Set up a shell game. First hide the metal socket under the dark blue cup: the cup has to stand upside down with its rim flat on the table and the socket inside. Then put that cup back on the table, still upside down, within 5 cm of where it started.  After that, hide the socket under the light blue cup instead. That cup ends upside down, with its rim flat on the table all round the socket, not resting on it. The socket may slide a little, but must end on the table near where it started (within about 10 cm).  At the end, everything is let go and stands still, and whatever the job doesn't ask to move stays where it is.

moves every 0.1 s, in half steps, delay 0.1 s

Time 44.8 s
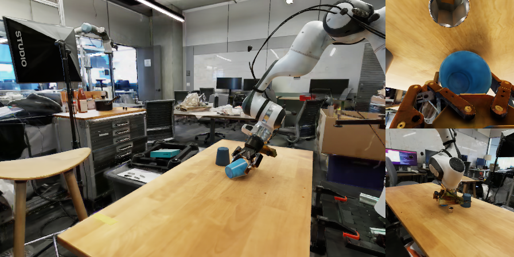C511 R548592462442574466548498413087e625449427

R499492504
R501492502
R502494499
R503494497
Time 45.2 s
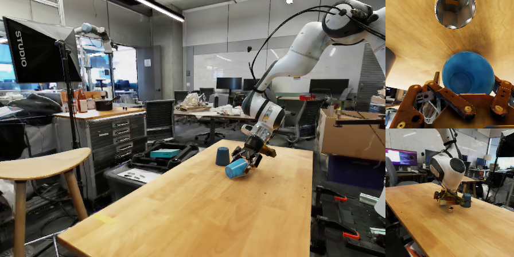C511 R547592463441574467548499412087e625449427

R503496497
R504494499509500484500
R504494499517500470500
R504494494523500458500
R502490487524500451500
R505488485526500448500
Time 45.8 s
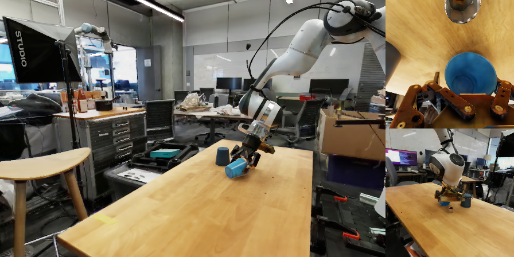C511 R547592465451583473549500413087e623448424

R512490487527502445500
R519492493528504447500
R520496497528506447500
R521496499528506449500
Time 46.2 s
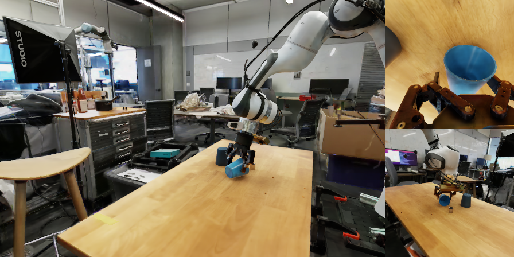C511 R546591463474595483551499414087e619446415

R520498501530506448500
R514496503531506450500
R511496502528506449500
R509500507528506449500
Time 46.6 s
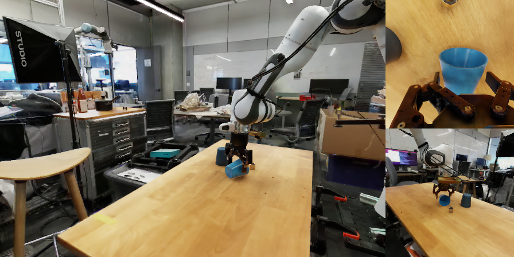C511 R548591462498600498551499414087e614446407

R507504514529506447500
R506508521533504445500
R505510524535504445500
R503510525535504445500
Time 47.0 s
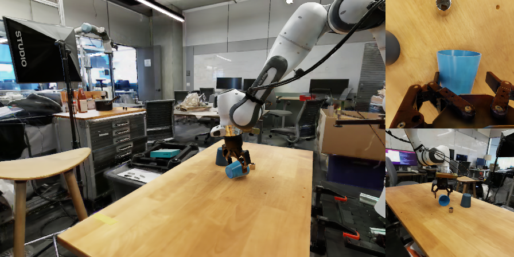C511 R549590460521597509550497414087e607449401

R501508527538504446500
R498504530540504445500
R496502531540502445500
R495500532542502446500
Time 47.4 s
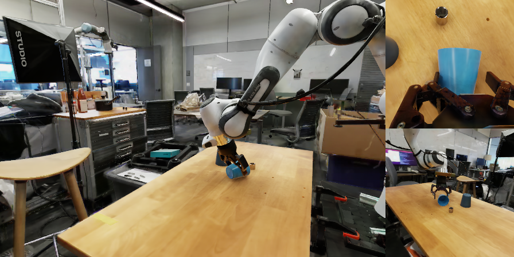C511 R550592459545587520550495413087e598457396

R494500530542502446500
R492496531537502461500
R490494531529500474500
R492488531522500485500
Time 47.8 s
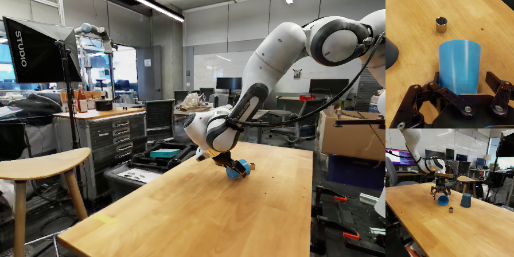C511 R550594459562573529549493413087e589468392

R496480529518502491500
R497476527517502494500
R497476522517502494500
R497484514513502495500
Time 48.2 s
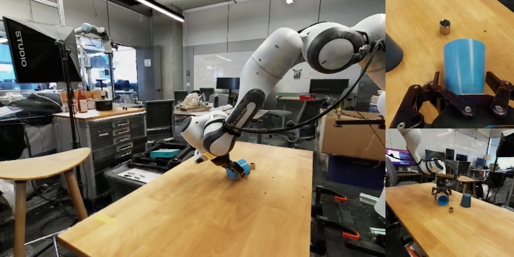C511 R550593462564570532549495413087e587472391

R498494505509500497500
hold
hold
hold
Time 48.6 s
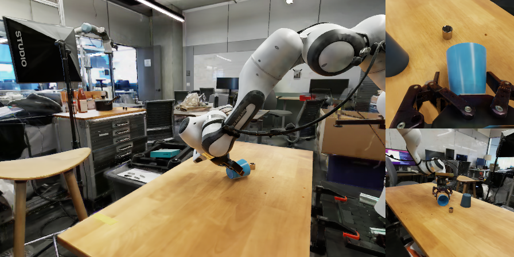C511 R549592463565567536548499413087e586473390

hold
hold
hold
hold
